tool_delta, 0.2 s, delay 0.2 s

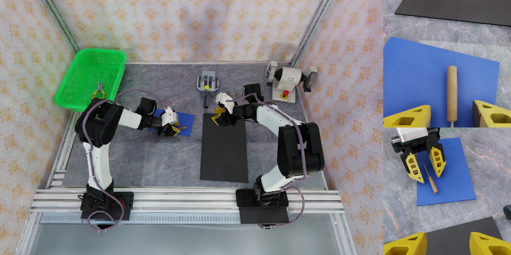R 96 794 509, -80 55 24, 30 3 95, 31. L -73 913 517, 84 54 8, 10 0 -99, 30. Camera 928, -1 87 49, 100 1 0

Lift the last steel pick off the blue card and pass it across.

R500500500500500500501 L499500500500500499470
